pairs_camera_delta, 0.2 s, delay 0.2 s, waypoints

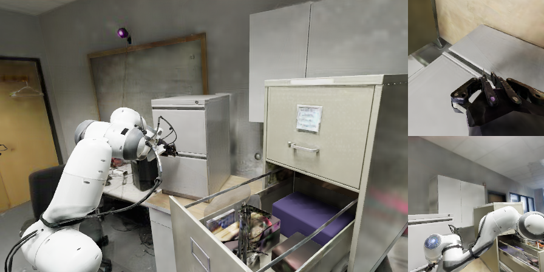R -181 116 1307, 64 47 60, -76 49 42, 20. Camera 768, -4 -97 -25

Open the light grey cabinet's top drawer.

position x=-42 y=-74 z=-19 rotation rx=-5.8 ry=-12.3 rz=-16.9 grip=+20
